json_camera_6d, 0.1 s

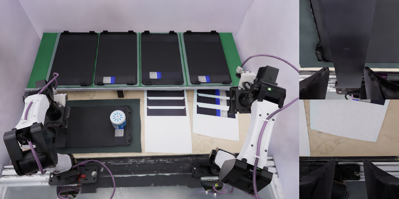R 345 42 841, -4 8 100, 100 -2 4, 41. L -398 137 934, -5 48 88, 100 -3 7, 50. Camera 963, 3 -50 -87
{"right": {"position": [0.345, 0.042, 0.841], "rotation": [-0.021, -0.997, 0.076, 0.999, -0.017, 0.041], "gripper": 0.041}, "left": {"position": [-0.398, 0.137, 0.934], "rotation": [-0.055, -0.877, 0.477, 0.997, -0.026, 0.066], "gripper": 0.050}}

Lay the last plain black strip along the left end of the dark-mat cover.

{"right": {"position": [0.345, 0.042, 0.840], "rotation": [-0.021, -0.997, 0.076, 0.999, -0.018, 0.041], "gripper": 0.040}, "left": {"position": [-0.397, 0.140, 0.941], "rotation": [-0.038, -0.870, 0.492, 0.999, -0.016, 0.049], "gripper": 0.039}}
